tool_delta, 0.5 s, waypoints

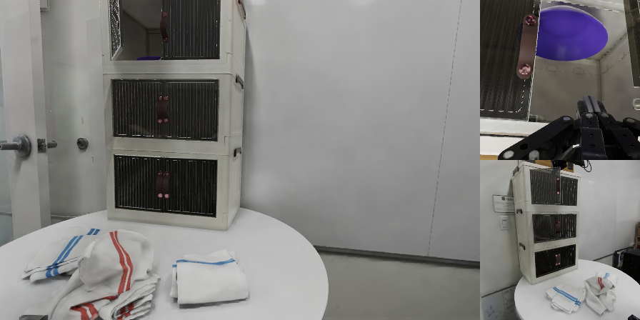R -333 -422 780, 2 59 81, -100 4 0, 0. Camera 347, 0 12 99, 100 -3 0

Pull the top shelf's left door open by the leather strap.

R544562442490504498499
